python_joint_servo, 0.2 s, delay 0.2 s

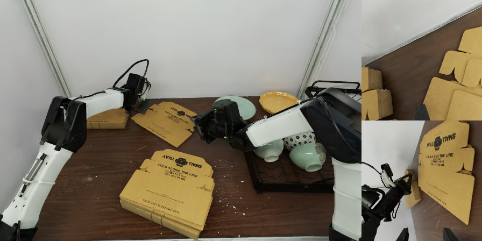R joints 39 112 61 28 1 86, 421 -57 124, 72 57 -39, -25 -31 -92, 39. L joints -23 151 129 -24 -17 10, 633 184 52, 73 1 -68, -29 -90 -32, 0. Camera -191 -15 654, 76 1 -65, 0 -100 -2
right.servo_j([0.688, 1.958, 1.061, 0.493, 0.018, 1.497])
right.gripper.move(0.039)
left.servo_j([-0.405, 2.634, 2.256, -0.418, -0.298, 0.169])
left.gripper.move(0.000)

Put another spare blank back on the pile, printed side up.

right.servo_j([0.663, 2.257, 1.142, 0.719, -0.001, 1.504])
right.gripper.move(0.040)
left.servo_j([-0.401, 2.680, 2.236, -0.395, -0.284, 0.174])
